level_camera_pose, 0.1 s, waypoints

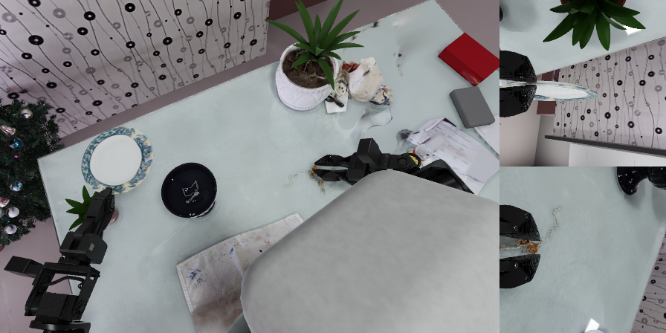R 206 812 262, -69 67 27, 36 0 93, 18. L -342 664 149, 9 30 95, 2 -95 30, 3. Camera 858, 0 95 31, 100 0 0
R552703315431567527536500593018 L414666287509530595502405530003

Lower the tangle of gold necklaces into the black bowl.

R552703316431567527536500593000 L414666287508530595503405530000
